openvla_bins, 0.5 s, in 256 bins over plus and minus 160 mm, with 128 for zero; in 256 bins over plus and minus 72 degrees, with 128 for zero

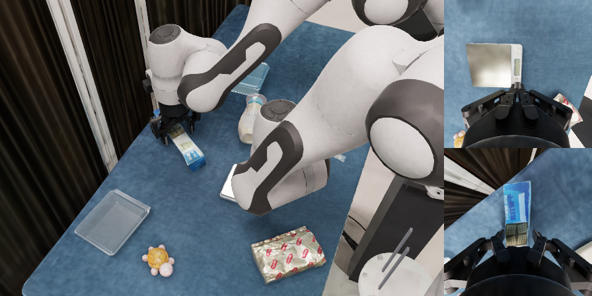R -119 -36 1194, 1 63 78, 86 -40 32, 66. L 101 134 1059, -1 62 78, 94 28 -21, 1. Camera 942, 0 -62 -78

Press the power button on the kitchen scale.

128 128 129 129 128 128 116 128 116 114 128 128 128 1
